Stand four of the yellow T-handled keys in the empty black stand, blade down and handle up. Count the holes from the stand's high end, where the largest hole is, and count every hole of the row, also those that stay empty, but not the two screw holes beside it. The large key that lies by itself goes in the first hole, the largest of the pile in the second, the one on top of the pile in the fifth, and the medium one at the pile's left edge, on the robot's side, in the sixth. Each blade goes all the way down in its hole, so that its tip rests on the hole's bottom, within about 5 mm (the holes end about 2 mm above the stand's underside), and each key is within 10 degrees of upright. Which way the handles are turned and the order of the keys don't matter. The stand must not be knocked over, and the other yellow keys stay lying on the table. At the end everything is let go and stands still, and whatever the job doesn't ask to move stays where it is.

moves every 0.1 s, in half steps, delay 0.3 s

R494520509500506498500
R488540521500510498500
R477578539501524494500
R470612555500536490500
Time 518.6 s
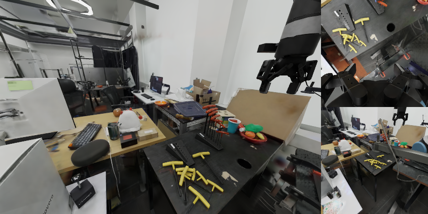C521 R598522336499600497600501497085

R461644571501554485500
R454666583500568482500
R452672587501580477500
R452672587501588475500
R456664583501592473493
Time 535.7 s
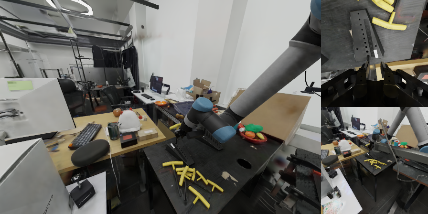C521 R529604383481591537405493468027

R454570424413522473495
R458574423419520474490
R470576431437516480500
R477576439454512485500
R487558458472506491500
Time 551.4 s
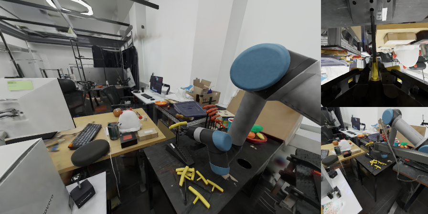C521 R531597398455535582411493454012

R498510500
R498508500
R498508500
R498506502
R496506503
R498504502
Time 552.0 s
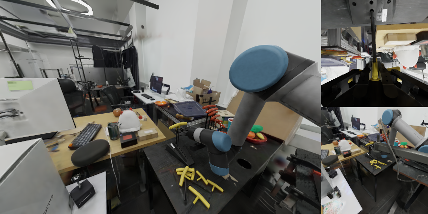C521 R531598398455535582411493454012

hold
R498502500
R500504500
hold
hold
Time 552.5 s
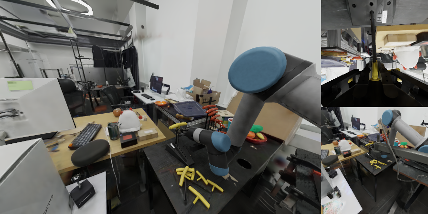C521 R531599398455535582411493454012

hold
hold
hold
hold
R500502500
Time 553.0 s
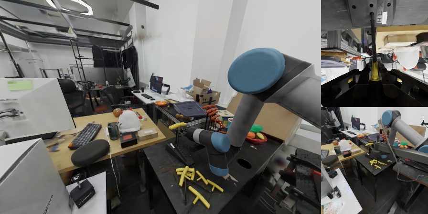C521 R531600398455535582411493454012

R500508500
R500520500
R500532500
R500540500
R500544500
R500538500
R500530500
R500520500
R500512500
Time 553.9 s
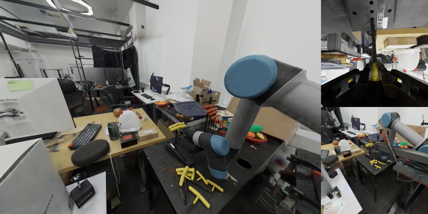C521 R531605398455535582411493454012

R500506500
hold
hold
hold
hold
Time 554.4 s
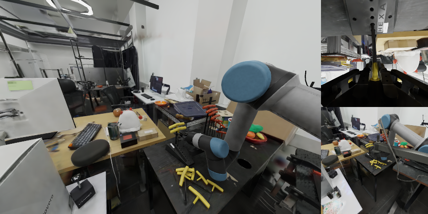C521 R531608398455535582411493454012

R500500500500500500514
R500500500500500500510
R500500500500500500510
R500500500500500500510
R500500500500500500510
hold
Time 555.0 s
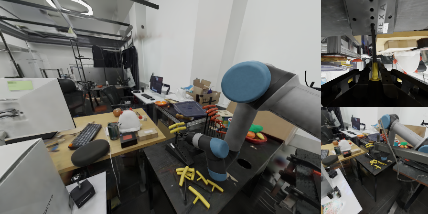C521 R531608398455535582411493454012

hold
hold
hold
hold
R510492480
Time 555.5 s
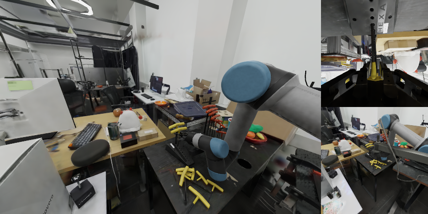C521 R531608398455535582411493454022

R520484459
R530478427491498487500
R535472401483496477500
R527480392469492457500
R516490391456490444500
R504502397447488431500
R494512401442488424500
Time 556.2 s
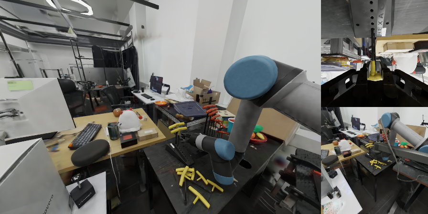C521 R534606389456542580412496454022

R486516403441486420500
R482518404439486419500
R478520402439486419500
R476518401439486419500
R473518399439486419500
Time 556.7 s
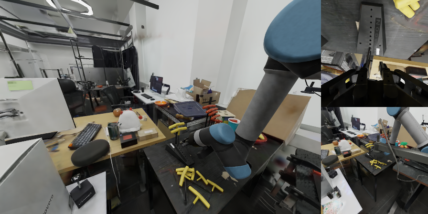C521 R533608375474576560417514447022

R473516395438486417500
R472516391438486417500
R473516389439486419500
R482520389441486422500
R488528392444488426500
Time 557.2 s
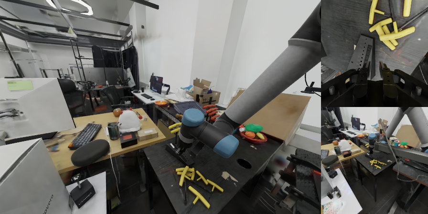C521 R530613361505594533429527435022

R502536412457490441500
R512544430469494457500
R513536454480496473500
R511526473489498484500
R507516484494498491500
